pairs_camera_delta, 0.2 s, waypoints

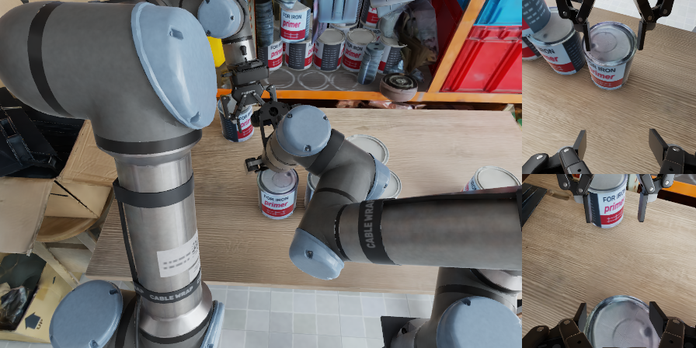R 24 -23 790, -13 14 98, 95 -26 17, 76. L -17 -123 865, 18 90 41, -95 26 -16, 76. Camera 754, -3 -60 -80

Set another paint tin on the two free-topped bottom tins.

R: position x=-5 y=-28 z=+22 rotation rx=-0.2 ry=-4.7 rz=-6.2 grip=+1 | L: position x=-22 y=-22 z=+19 rotation rx=-0.4 ry=-4.7 rz=-6.6 grip=-1
